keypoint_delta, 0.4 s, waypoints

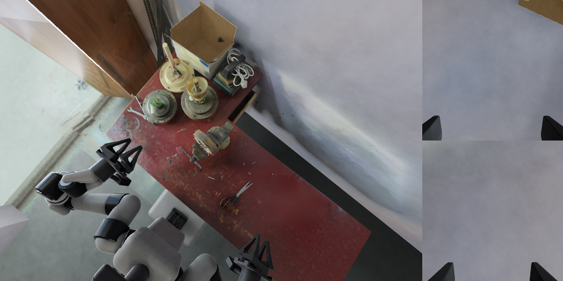R 157 665 -223, 44 43 79, -73 -35 59, 41. L -248 634 76, 60 39 70, -80 40 46, 55. Camera 1196, 0 99 14, 100 0 0

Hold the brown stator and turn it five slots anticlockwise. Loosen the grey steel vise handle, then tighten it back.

R552639504409535525432503506 L485562537546517464527474464
